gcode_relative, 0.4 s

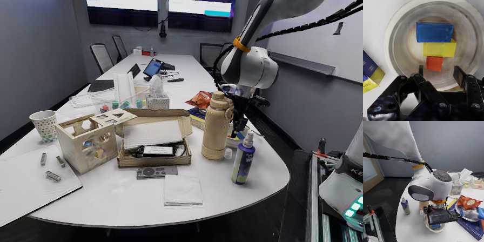R 394 -126 60, 7 14 -99, -78 62 3, 54. Camera 195 554 443, 50 -74 -45, -82 -57 5

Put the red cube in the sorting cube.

G91 G1 X-0.5 Y1.5 Z-10.1 A0.0 B0.0 C0.0 S53.0
